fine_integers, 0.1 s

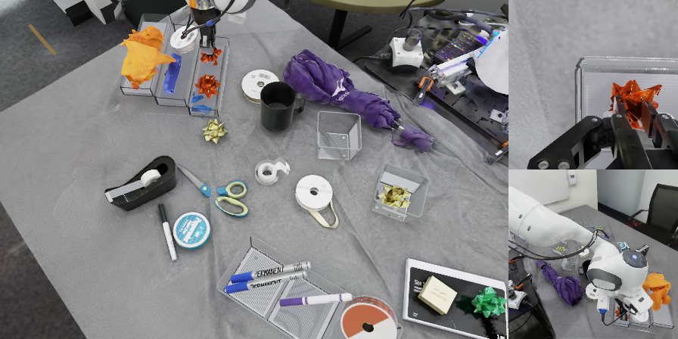R 488 -586 30, 0 0 -100, 72 69 0, 20. Camera 902 52 777, -31 -34 -89, -74 67 0
48832,-58560,3049,-12284,-28895,4,2031

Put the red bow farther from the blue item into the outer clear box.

48464,-58003,4842,-12274,-28887,4,2
